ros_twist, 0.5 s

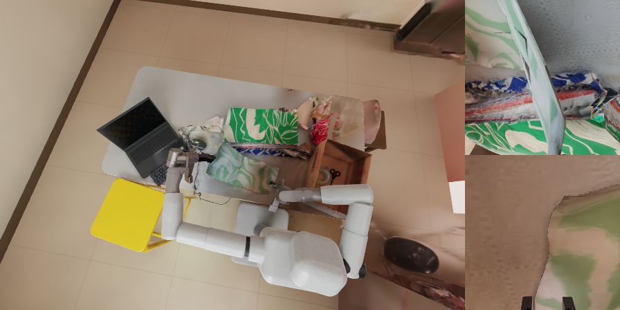R 346 38 48, 35 0 -94, 16 98 6, 25. L 412 442 210, 34 -55 -77, 41 82 -40, 9. Camera 149 284 1251, 27 5 -96, 16 -99 0

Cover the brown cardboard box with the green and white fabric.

right_twist: {linear: {x: 0.019, y: 0.002, z: -0.015}, angular: {x: 0.00, y: 0.00, z: 0.02}}
right_gripper: {position: 0.045}
left_twist: {linear: {x: 0.000, y: 0.000, z: 0.000}, angular: {x: 0.00, y: 0.00, z: 0.00}}
left_gripper: {position: 0.000}
